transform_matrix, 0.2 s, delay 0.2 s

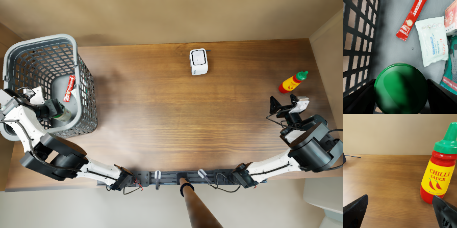R 359 -501 99, 98 10 -18, 9 -100 -2, 98. L 308 571 147, 38 10 -92, 36 -93 4, 67. Camera 43 34 905, 29 1 -96, -2 -100 -2
right matrix: 0.185 0.094 0.978 0.359 -0.001 -0.995 0.096 -0.501 0.983 -0.019 -0.185 0.099; gripper: 0.098
left matrix: 0.855 0.357 0.377 0.308 0.345 -0.933 0.102 0.571 0.388 0.043 -0.920 0.147; gripper: 0.067

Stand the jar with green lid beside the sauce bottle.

right matrix: 0.177 0.251 0.952 0.361 0.041 -0.968 0.248 -0.445 0.983 -0.005 -0.182 0.112
left matrix: 0.835 0.257 0.486 0.317 0.213 -0.966 0.146 0.551 0.507 -0.018 -0.862 0.237; gripper: 0.027
